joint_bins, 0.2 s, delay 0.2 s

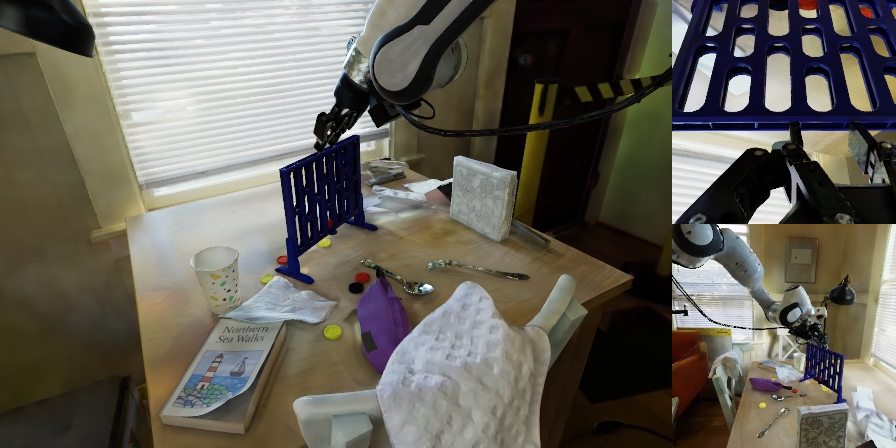R joints 24 33 -12 -103 10 171 -1, 775 164 262, 58 8 -81, -14 99 -1, 41. Camera 174 731 510, 63 -61 -47, -72 -70 -6

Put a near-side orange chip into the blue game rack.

137 104 119 106 120 127 134 167
